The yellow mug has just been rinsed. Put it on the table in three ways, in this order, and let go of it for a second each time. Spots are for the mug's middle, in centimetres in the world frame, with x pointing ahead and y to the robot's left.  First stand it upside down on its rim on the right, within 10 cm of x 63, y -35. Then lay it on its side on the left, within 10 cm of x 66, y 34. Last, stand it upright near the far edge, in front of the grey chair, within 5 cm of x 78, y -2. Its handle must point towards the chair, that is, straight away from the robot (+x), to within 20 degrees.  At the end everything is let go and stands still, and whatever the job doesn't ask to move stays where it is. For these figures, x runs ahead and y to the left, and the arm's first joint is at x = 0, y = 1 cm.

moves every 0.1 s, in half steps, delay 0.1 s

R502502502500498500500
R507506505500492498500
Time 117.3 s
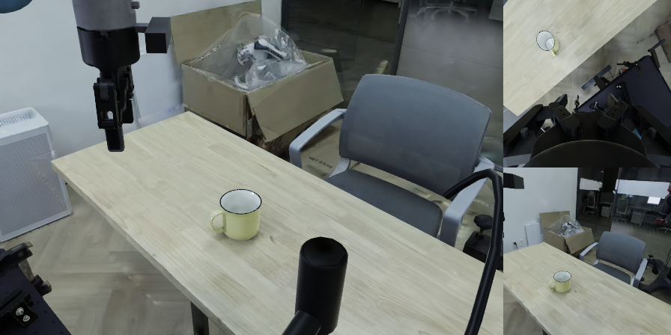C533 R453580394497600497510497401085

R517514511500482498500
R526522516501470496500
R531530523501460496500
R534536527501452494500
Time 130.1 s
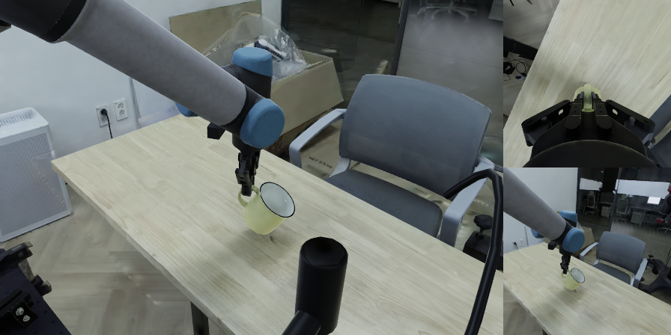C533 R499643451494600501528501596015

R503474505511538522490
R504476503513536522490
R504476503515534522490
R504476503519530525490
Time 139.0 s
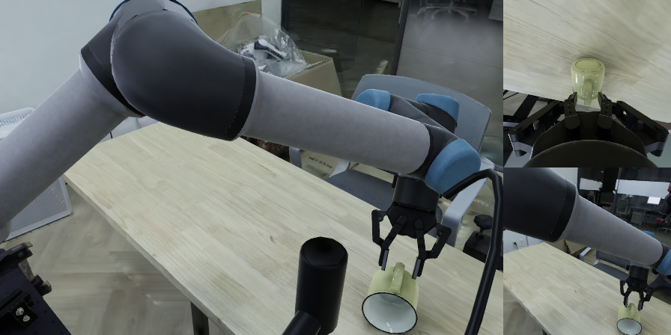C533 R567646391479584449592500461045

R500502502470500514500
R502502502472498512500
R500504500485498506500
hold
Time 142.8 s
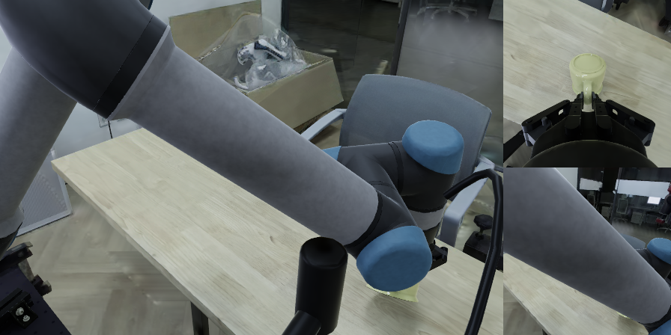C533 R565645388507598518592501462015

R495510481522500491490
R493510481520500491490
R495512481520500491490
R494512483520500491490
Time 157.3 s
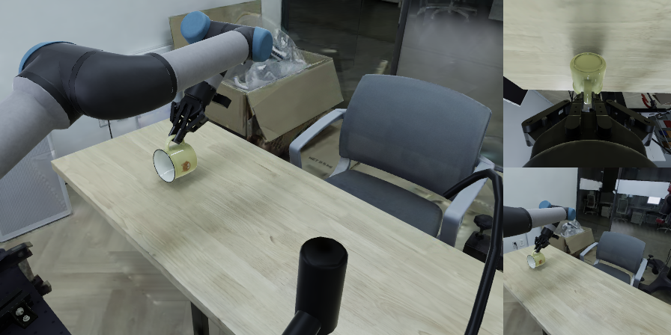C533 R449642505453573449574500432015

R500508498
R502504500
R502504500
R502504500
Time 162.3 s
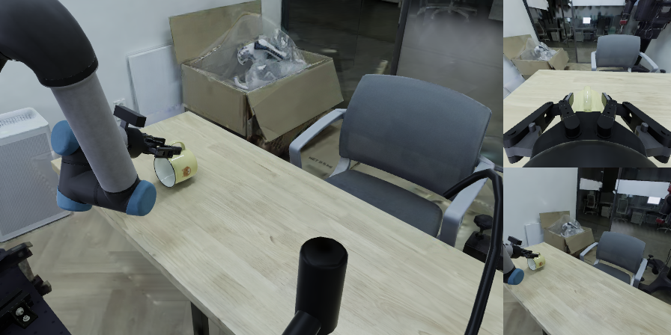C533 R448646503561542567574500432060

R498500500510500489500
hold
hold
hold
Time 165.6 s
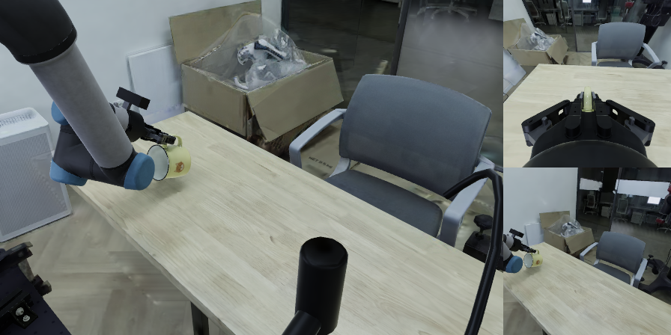C533 R447640502555558560574499433016

R502496500
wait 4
R518500499
R572504490
R647508477498500502490
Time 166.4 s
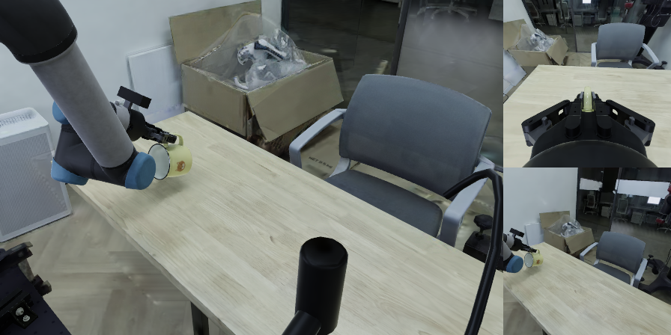C533 R449639502555558560574500433016

R715510454495500503490
R753510428
R768506397
R757502376502500500490
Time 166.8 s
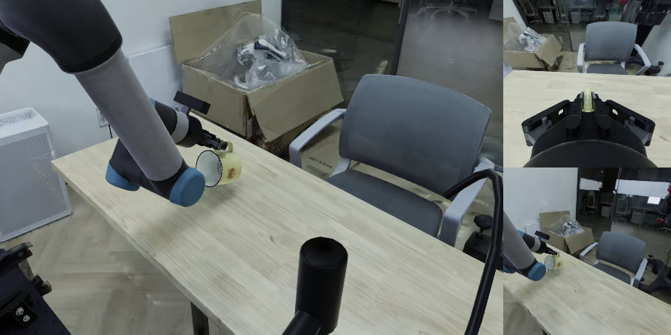C533 R487640493554560559574500433016

R727498367502500498490
R675498382503500496490
R611500419
R548504463
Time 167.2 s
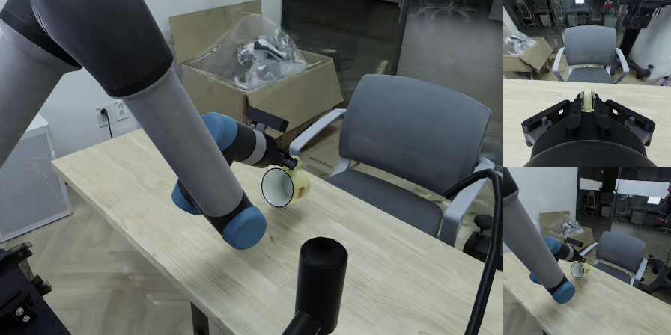C533 R526638470555558560574500432016

R511506492
R500506502
R498506502
R498506502
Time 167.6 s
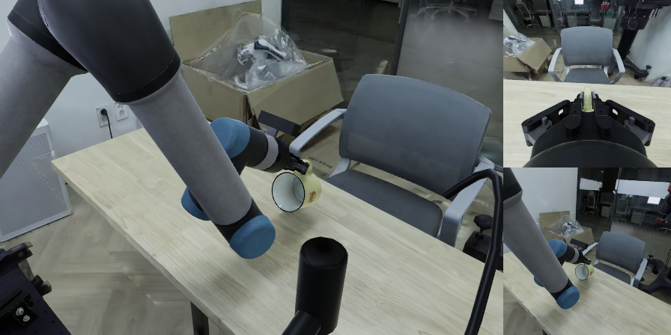C533 R530638467555558560574500432016

R498504500
hold
hold
hold
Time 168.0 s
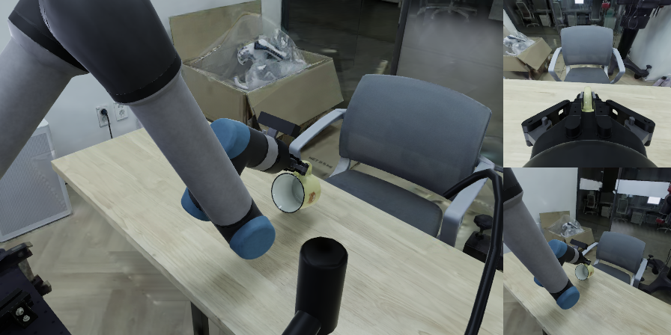C533 R530639468555558560574500433016

R500500500488500510490
R498502500476500523490
R500500500467500530490
R502500500467500530490
R507502507468500528490
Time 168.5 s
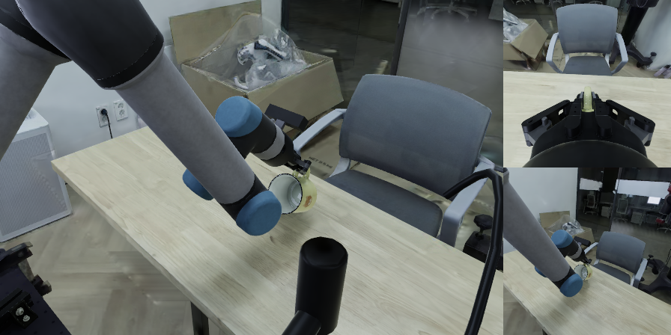C533 R529640467546574550574500432016

R510504512470500528490
R514504516474500523490
R516504516479500519490
R516506518482500516490
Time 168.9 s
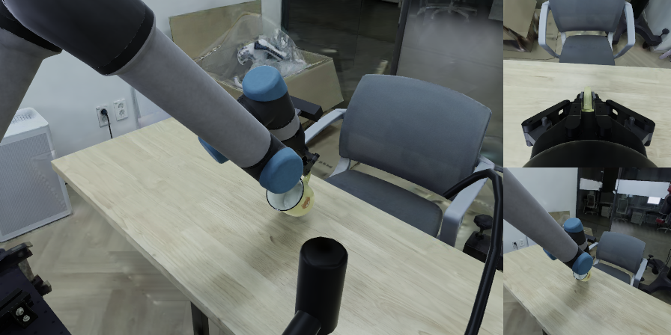C533 R531642469532588535574500432016

R516510518482500516490
R514512516484500516490
R514512516484500516490
R514514516484500516490
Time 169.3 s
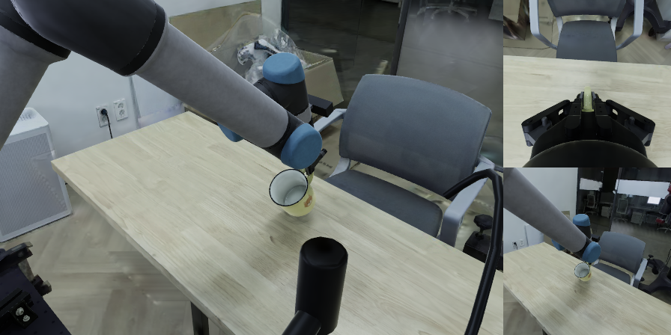C533 R534644472523594525574500433016

R514516516482500516490
R514518514484500516490
R512518514484500516490
R512518514484500516490
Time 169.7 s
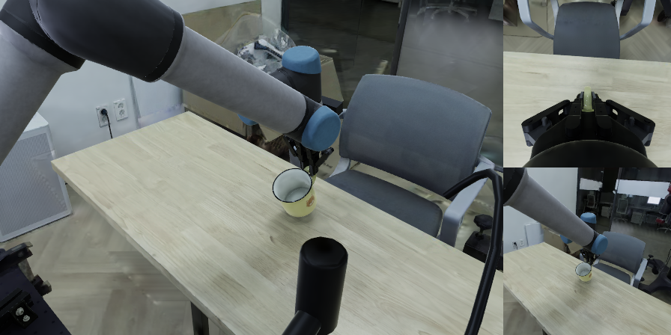C533 R536647475513598514574500433016

R512518514482502516490
R512518514482502516490
R510518514484500516490
R507512509490500511490
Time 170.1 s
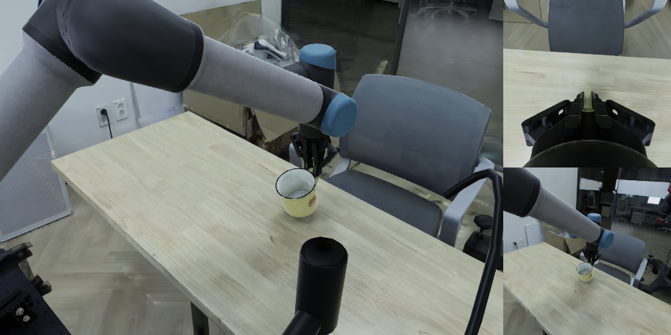C533 R539650477503600503574500432016

R505514507491500509490
R505514505489500508490
R507514507488500510490
R505514507491500509490
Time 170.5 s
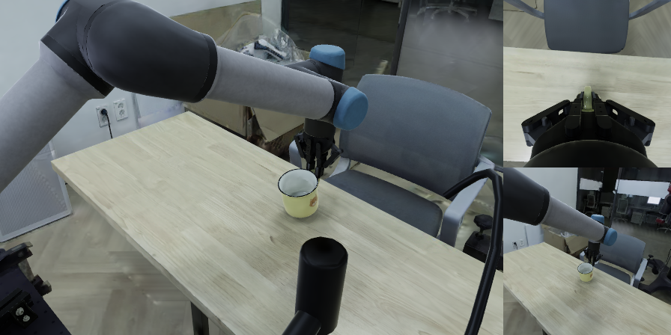C533 R540652479497600497574500433016

R503512507491500509490
R503514507491500509490
R503512505491502507490
R503512505493502505490
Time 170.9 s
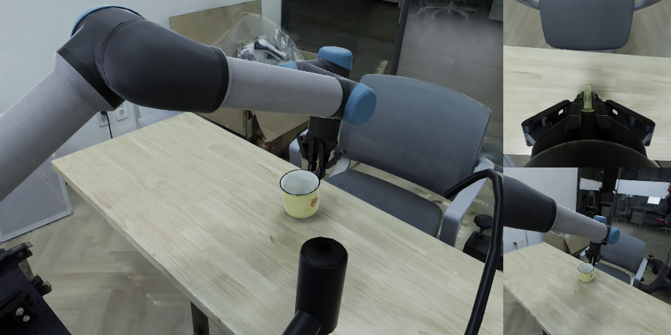C533 R541654480492599491574500433016

R502508502493500505490
R502508502495500507490
R502508502495500505490
R502508502495500505490
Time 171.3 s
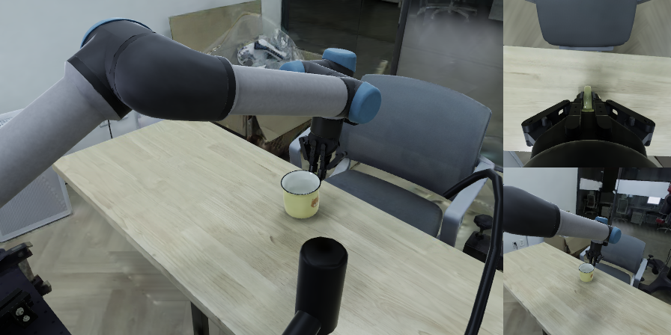C533 R542655481488599487574500433016

R502508500495500503490
R500506500495500503490
R500506502
R500506502495500503490
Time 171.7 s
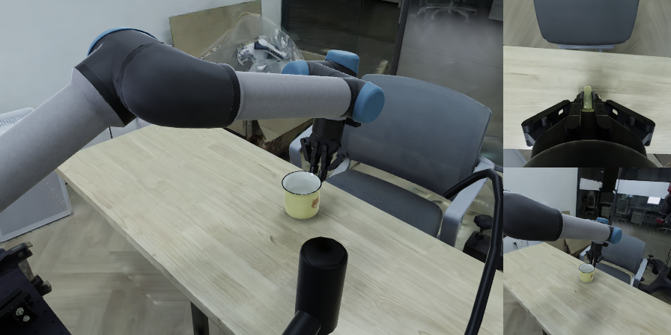C533 R542656481486598485574500433016

R502508502495500503490
R500506500495500505490
R500506500
R500506500495502503490
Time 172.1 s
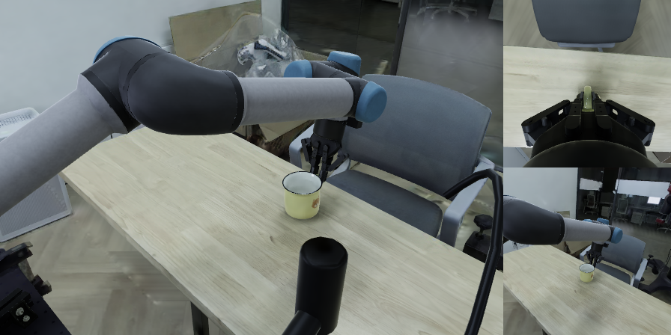C533 R542657481484597483574500433016

R502506502
R502506502495500503490
R500506500
R500506500495500503490
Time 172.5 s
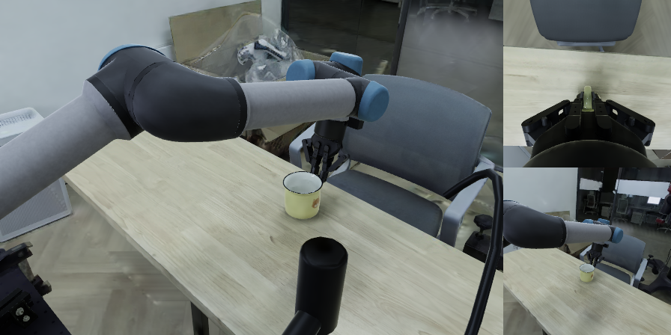C533 R543658482483597481574500433016

R498504500
hold
hold
hold
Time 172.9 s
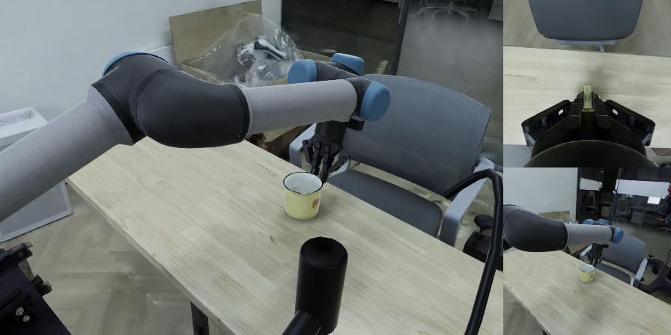C533 R543658482482596479574500432016

R500500500500500502540
R500500500500500502540
R500492500500500500540
R500484498500500500540
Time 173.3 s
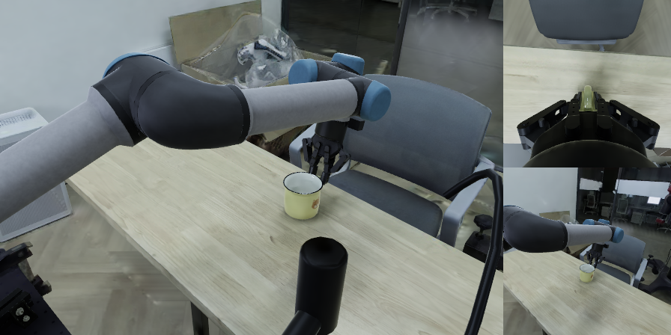C533 R543658482481596479574500432032

R500476500500500500540
R500472500500500500535
R502472500500500500523
R502468500502500500511
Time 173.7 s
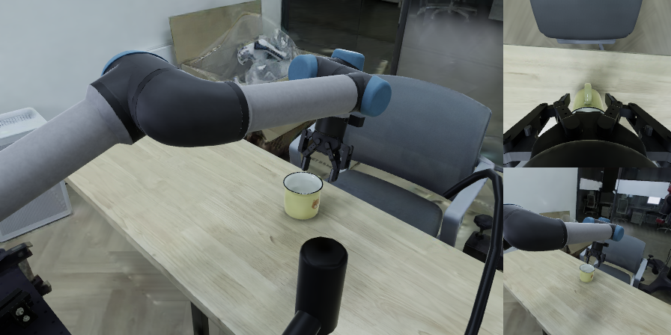C533 R542655482481596479574500432079

R502470500
R500472500502500498500
R502472500505500495500
R504470501509500491500
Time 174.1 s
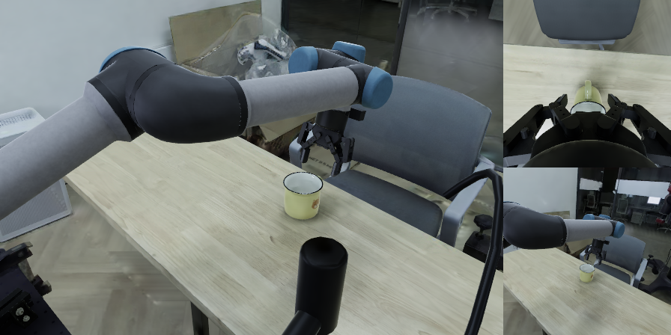C533 R542651482482596480574500433085

R504468501512500490500
R504468501514500490500
R504468501512500490500
R504468499512500490500
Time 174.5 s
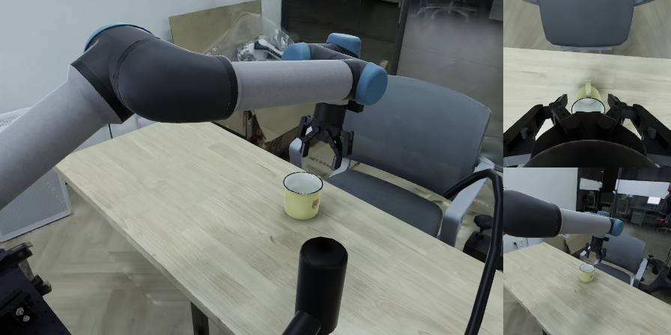C533 R542647482488598487574500433085

R504470499509500491500
R502470498507500493500
R504478501
R502486498
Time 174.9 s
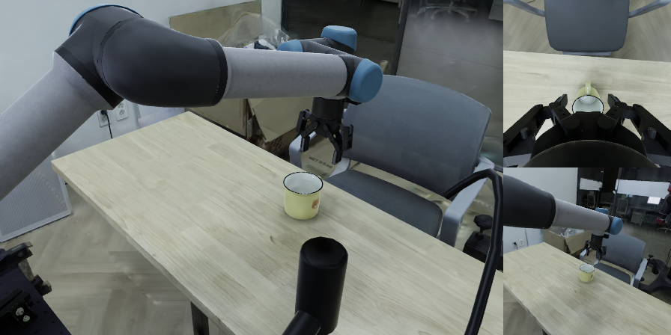C533 R543642482493599491574500433085

R502494500
R502496500
R502494500
hold
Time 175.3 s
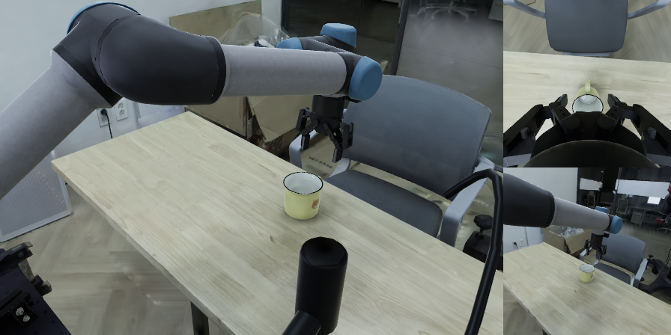C533 R543641482493599492574499433085

hold
hold
hold
hold
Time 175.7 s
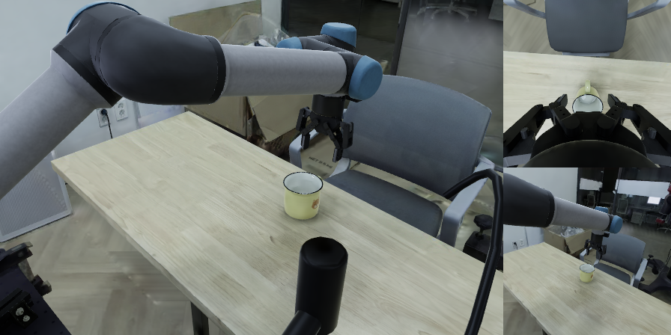C533 R543641482493599492574500433085

hold
hold
hold
hold
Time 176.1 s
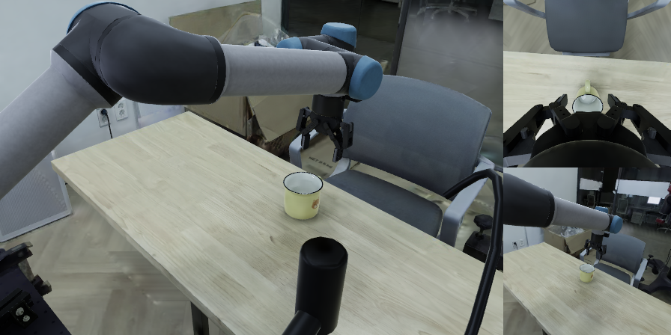C533 R543641482493599492574500433085

hold
hold
hold
hold
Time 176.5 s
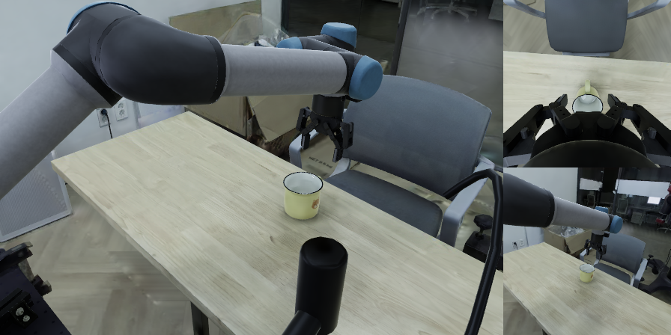C533 R543641482493599492574500433085

hold
hold
hold
hold
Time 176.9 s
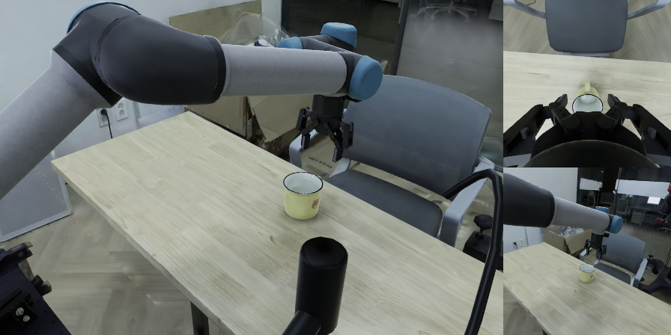C533 R543641482493599492574500433085

done
